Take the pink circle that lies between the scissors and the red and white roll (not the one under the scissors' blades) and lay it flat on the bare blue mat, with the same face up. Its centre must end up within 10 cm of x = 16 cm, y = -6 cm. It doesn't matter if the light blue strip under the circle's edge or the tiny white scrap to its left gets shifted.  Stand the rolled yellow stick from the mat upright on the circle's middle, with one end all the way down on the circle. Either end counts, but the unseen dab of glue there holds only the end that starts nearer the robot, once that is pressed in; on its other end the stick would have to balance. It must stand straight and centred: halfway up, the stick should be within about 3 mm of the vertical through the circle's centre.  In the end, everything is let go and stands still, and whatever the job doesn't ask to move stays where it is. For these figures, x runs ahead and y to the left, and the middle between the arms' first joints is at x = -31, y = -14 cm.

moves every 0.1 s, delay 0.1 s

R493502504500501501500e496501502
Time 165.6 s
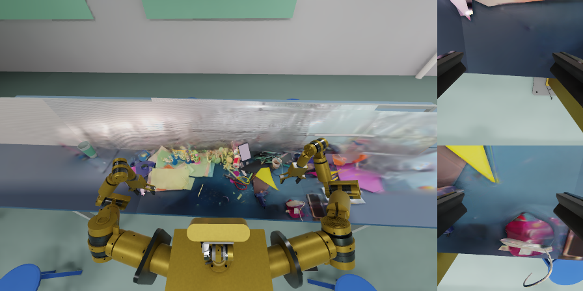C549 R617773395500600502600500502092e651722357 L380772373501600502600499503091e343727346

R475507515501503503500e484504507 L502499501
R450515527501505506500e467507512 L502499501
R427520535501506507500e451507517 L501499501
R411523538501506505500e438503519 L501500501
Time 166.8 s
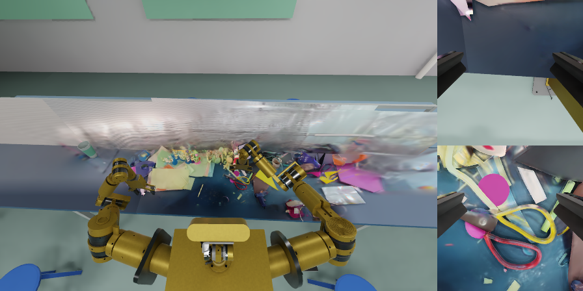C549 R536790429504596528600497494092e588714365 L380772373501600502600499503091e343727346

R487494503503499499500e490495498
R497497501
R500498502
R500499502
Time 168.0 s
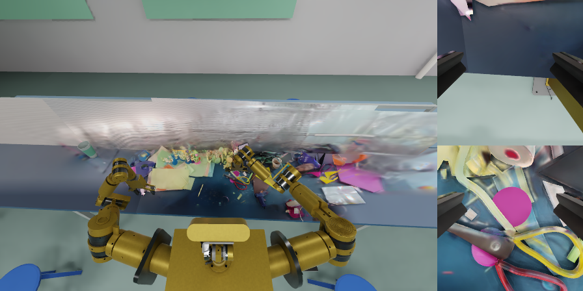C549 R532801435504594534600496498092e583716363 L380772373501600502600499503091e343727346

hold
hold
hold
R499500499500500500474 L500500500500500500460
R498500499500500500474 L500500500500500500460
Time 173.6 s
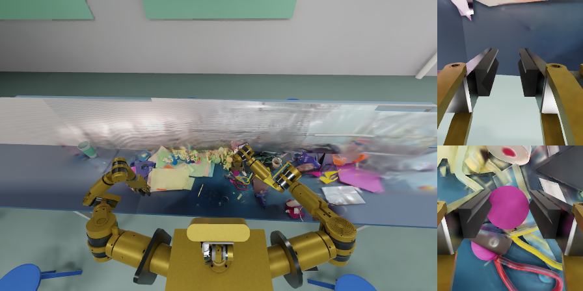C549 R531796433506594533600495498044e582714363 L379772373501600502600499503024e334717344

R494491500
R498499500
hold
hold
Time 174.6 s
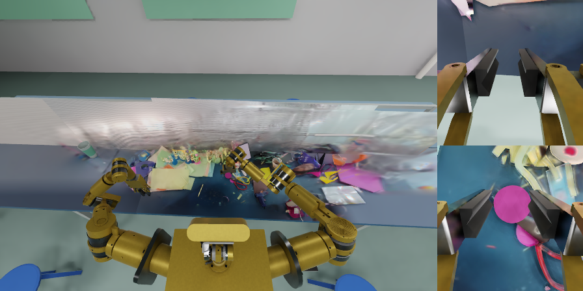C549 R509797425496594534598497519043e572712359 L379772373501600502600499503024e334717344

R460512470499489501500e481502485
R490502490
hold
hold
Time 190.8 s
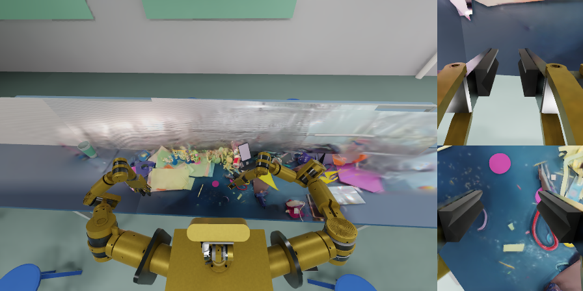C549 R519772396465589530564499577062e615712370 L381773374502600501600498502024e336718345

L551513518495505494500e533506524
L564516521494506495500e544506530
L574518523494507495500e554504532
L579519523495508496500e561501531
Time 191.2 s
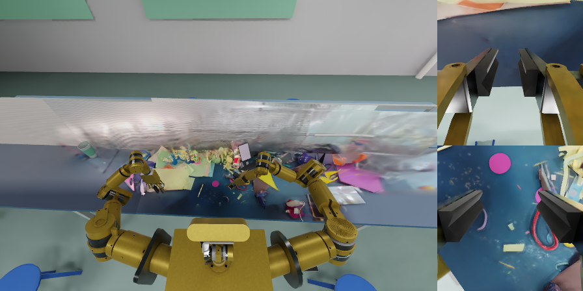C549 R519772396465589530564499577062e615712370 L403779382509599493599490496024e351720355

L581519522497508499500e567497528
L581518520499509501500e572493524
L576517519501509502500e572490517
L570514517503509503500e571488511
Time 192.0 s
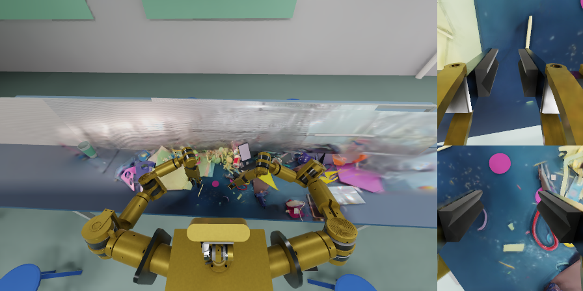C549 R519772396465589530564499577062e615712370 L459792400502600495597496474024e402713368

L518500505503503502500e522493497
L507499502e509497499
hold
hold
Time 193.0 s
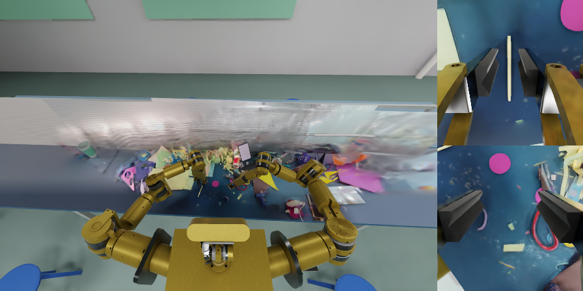C549 R519772396465589530564499577062e615712370 L466799403500600500596500471024e411713366

L500505497
L500501499
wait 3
L500502500
L500502500
L499502499
L500503499
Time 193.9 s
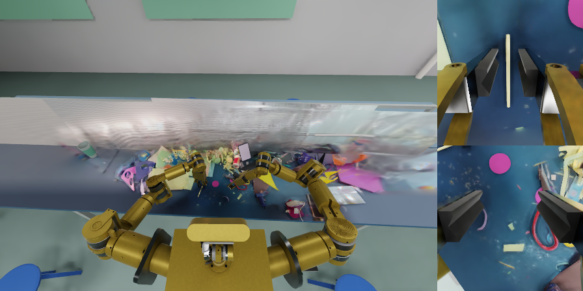C549 R519772396465589530564499577062e615712370 L466802402500600499596500471024e411715365

L500503500
L500502500
L500502500
L500503500
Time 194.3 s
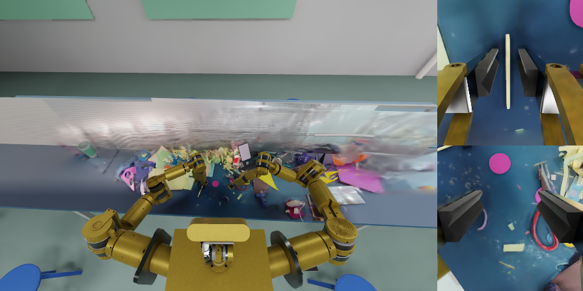C549 R519772396465589530564500577062e615712370 L466803402500600499596500471024e411716365

L500503500
L500503499
L500500500
hold
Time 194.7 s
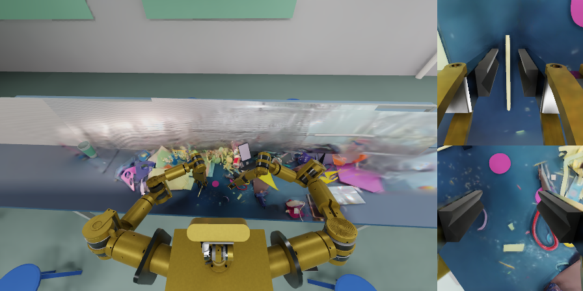C549 R519772396465589530564500577062e615712370 L466803402500600500596500470024e411716365

hold
L500499499
L500498499
hold
L500500500500500500494
L500501500500500500494
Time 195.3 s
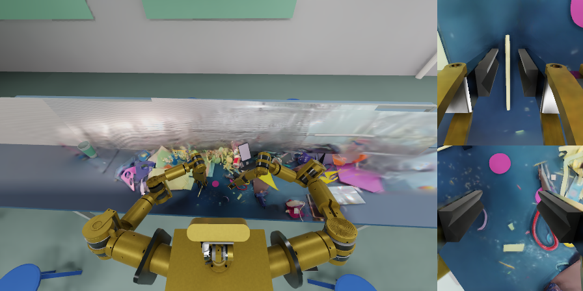C549 R519772396465589530564500577062e615712370 L466803402500600499596500471023e411716365

L500501499500500500489
L500500500500500500490
L500500500500500500491
L499500500500500500494
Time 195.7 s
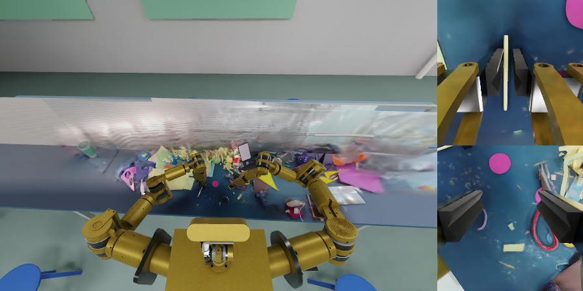C549 R519772396465589530564500577062e615712370 L467803402501600500596499470010e411716365

L499501500500500500495
hold
hold
hold
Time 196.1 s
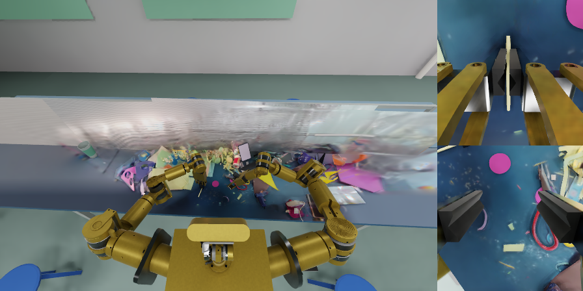C549 R519772396465589530564500577062e615712370 L467803402501600500596499470003e411716365

L508493502502500499500
L517486504504501498504
L524480506510502496500
L526477507515502493500
L521482504517503492500
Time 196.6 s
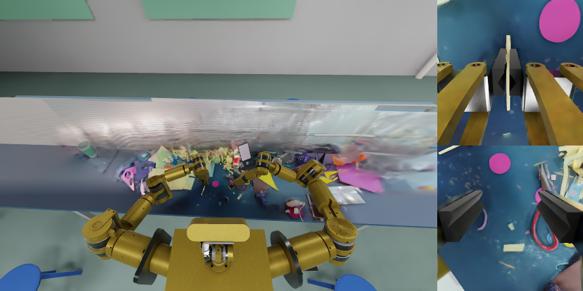C549 R519772396465589530564500577062e615712370 L474797405505599511595498470003e410716365

L513489502516503493500
L512491500516504493500
L511492501516503493500
L511493500515503493500
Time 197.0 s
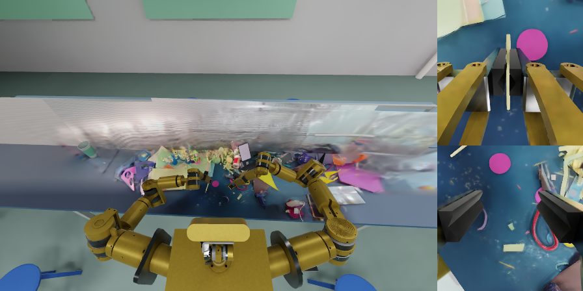C549 R519772396465589530564500577062e615712370 L480791407516592536594496466003e402724363

L510494500515502494500
L508494500516502494500
L508494500516503493500
L507496500515503493500
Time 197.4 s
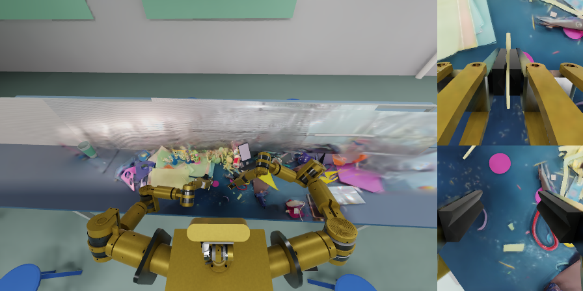C549 R519772396465589530564500577062e615712370 L485786409527578557593496462003e396733358

L506498498515502494500
L505498499515502494500
L505498499515502494500
L502499500516502494500
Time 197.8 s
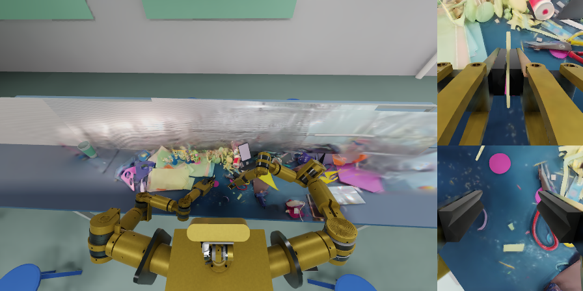C549 R519772396465589530564500577062e615712370 L489782410537558573591495458003e389742352

L503502498515502494500
L500502500516502494500e484519477
L500502500516502494500e485516479
L498504499515501495500
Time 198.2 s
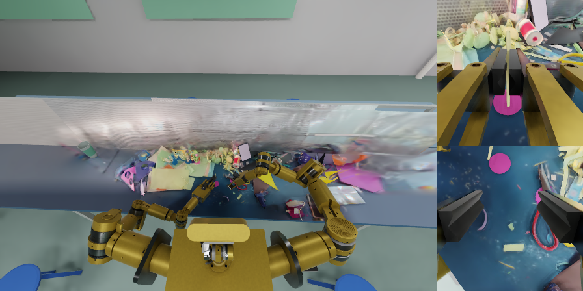C549 R519772396465589530564500577062e615712370 L491780411544533583589496454003e383749343

L498504499515502495500
L498504499516502494500
L498503499517502494500
L498505500509501498500
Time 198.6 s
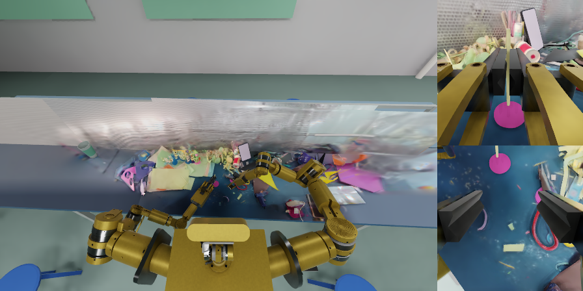C549 R519772396465589530564500577062e615712370 L491780411549507587587498451003e380753338

L500503499
hold
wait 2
L501501500
L501502500
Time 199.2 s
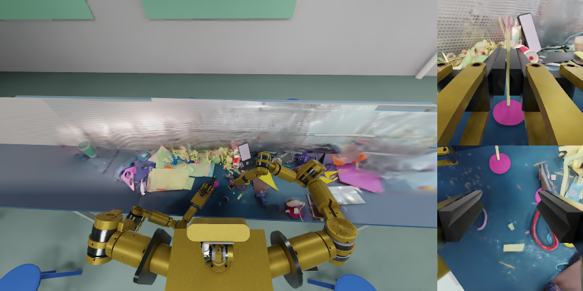C549 R519772396465589530564500577062e615712370 L491782410550503587587500450003e381754337

L501502500
L501503500
L502503500
L502502500
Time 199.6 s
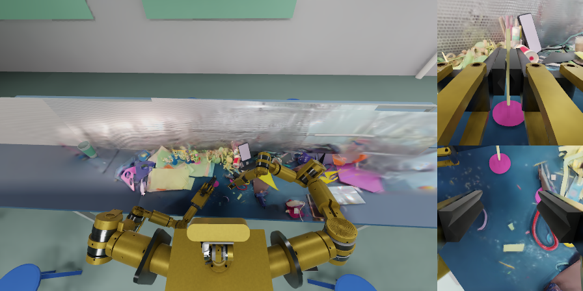C549 R519772396465589530564500577062e615712370 L491782410550503587587500450003e382754337

L501502500
hold
L500502500
L500502500
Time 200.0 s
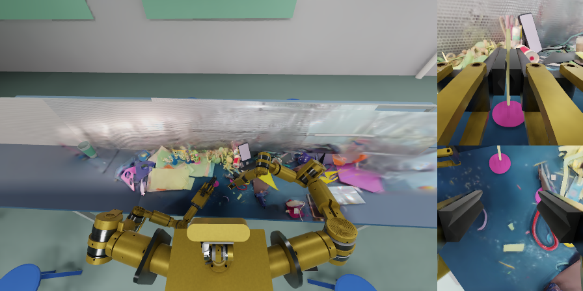C549 R519772396465589530564500577062e615712370 L491782411549503587587500450003e382754337

L500503500
L500503500
L501503499
L501502500
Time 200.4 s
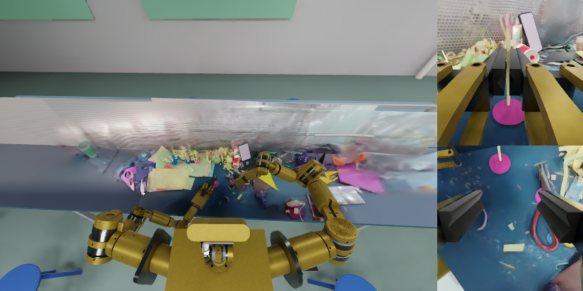C549 R519772396465589530564500577062e615712370 L491783411549503587587500451003e383754337

L500503500
L500503500
L500503500
L500503500
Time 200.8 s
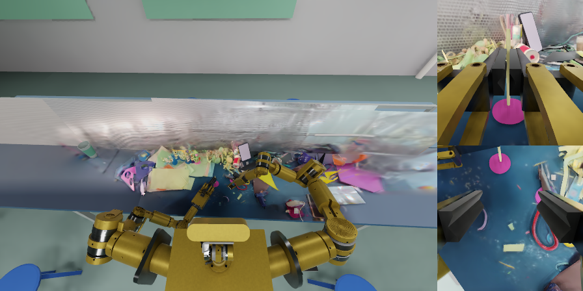C549 R519772396465589530564500577062e615712370 L491784411549502587587500451003e383754336

L500503500
L500500500
hold
hold
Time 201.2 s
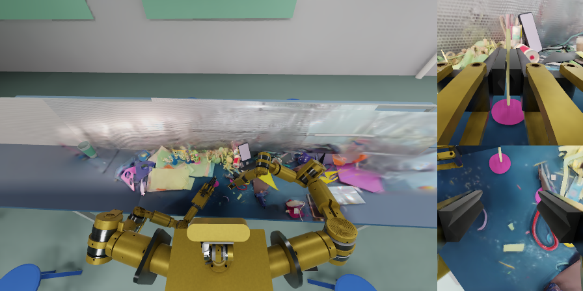C549 R519772396465589530564500577062e615712370 L492784411549502587587499451003e383754336

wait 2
L500492498
L499484496
L499489498
L499497500
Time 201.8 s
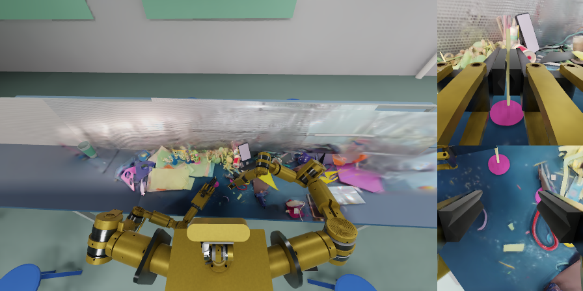C549 R519772396465589530564500577062e615712370 L492782409550503586586500450003e382754336

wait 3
L500502500e501500500
L500505500e502501499
L501506500e502501498
L501504500e501501499
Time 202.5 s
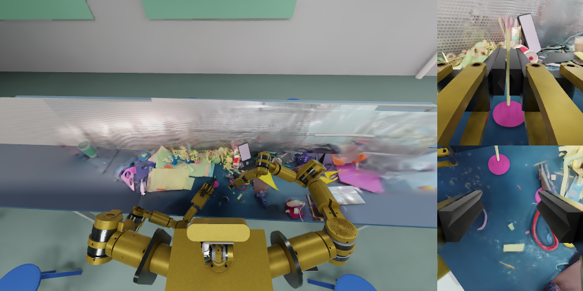C549 R519772396465589530564500577062e615712370 L491782410550503587587500450003e382754337

hold
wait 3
L500501499e500500499
L500502498e501501499
L500503498e501501499
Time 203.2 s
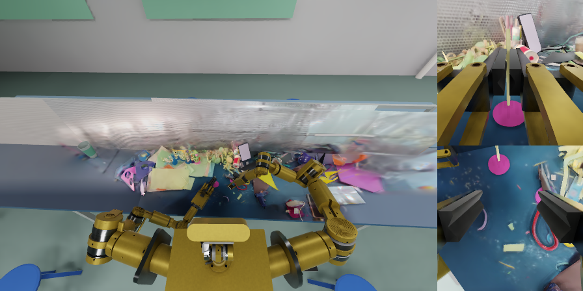C549 R519772396465589530564500577062e615712370 L491782410549503587587500451003e382754336

L501502499e501501499
L501500499
hold
hold
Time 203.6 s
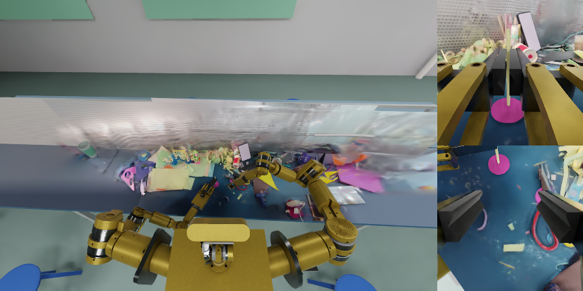C549 R519772396465589530564500577062e615712370 L492783409550503587587500450003e383755336

hold
L499500501
L499499502
L500499502
L499500501
L500502500
L500503500
L499502500
L500502500
L500502500
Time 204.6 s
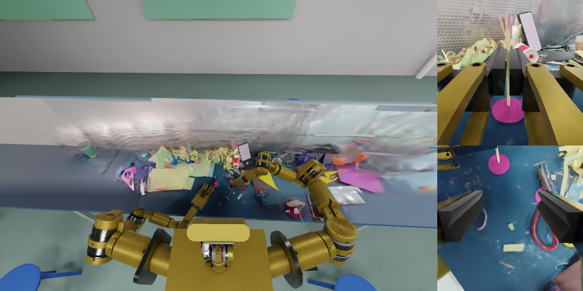C549 R519772396465589530564500577062e615712370 L491784410549503587587500451003e383755336

L500502500
L500503500
L500503500
L500502500
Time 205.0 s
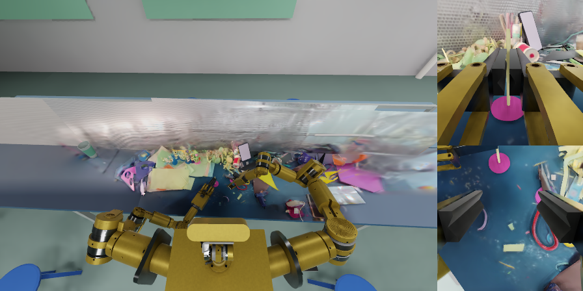C549 R519772396465589530564500577062e615712370 L491784410549503587587500451003e383755336

L500502500
L500503500
L500503500
L500502500
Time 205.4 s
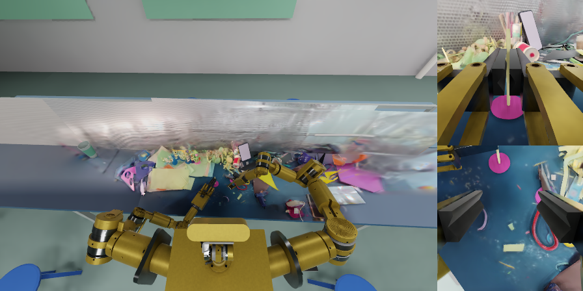C549 R519772396465589530564500577062e615712370 L491785410549502587587500451003e383755336

L500502500
L500500500
hold
hold
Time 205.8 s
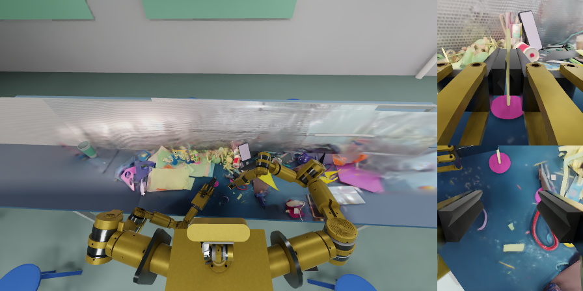C549 R519772396465589530564500577062e615712370 L491785410549502587587500451003e384755336

hold
L500501500500500500537
L500501500500500500537
L500501500500500500528
L500500500500500500509
hold
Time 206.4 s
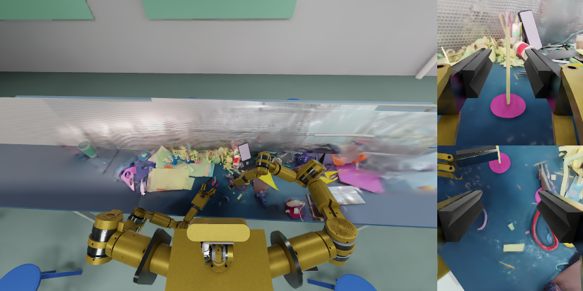C549 R519772396465589530564500577062e615712370 L491785410549502587587500451039e383755335

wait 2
L498497497
L497495494
L491488486
L487480479
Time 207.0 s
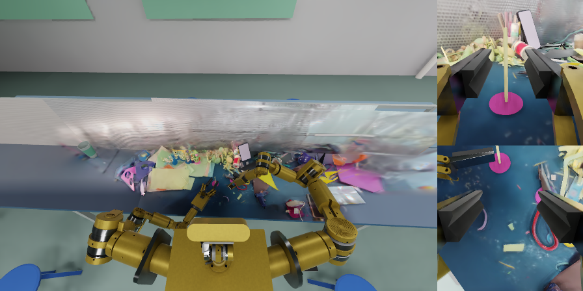C549 R519772396465589530564500577062e615712370 L491784407550503587587500450039e382755335

L485479476
L485479476
L491489486
L497499497
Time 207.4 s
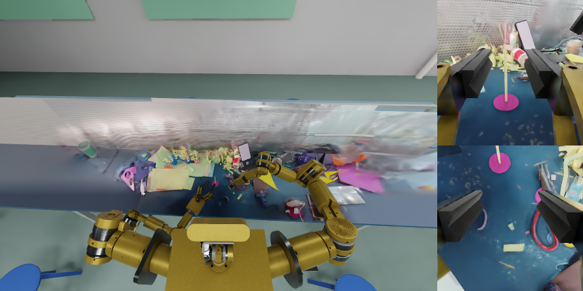C549 R519772396465589530564500577062e615712370 L486775397550503586586500450039e375756333

hold
hold
hold
hold
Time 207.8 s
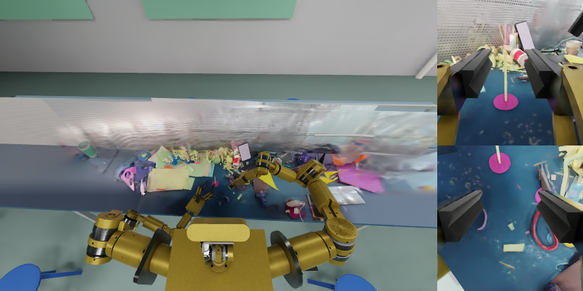C549 R519772396465589530564500577062e615712370 L485775397550503586586500450039e375756332

hold
hold
hold
hold
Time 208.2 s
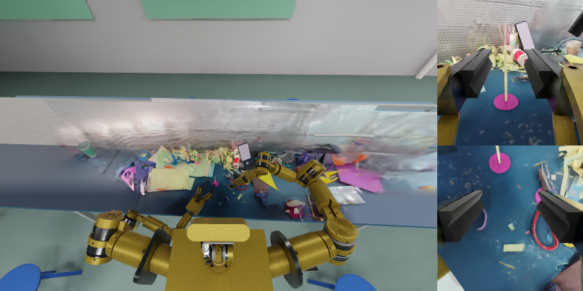C549 R519772396465589530564500577062e615712370 L485775397550503586586500450039e375756332

hold
hold
hold
hold
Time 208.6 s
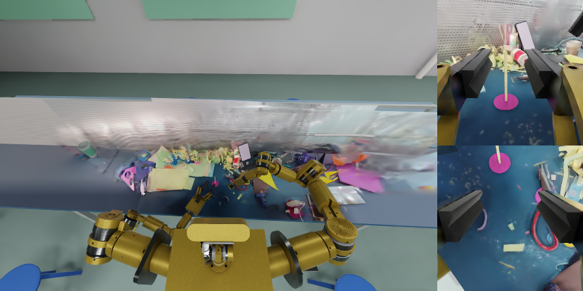C549 R519772396465589530564500577062e615712370 L485775397550503586586500450039e375756332

done
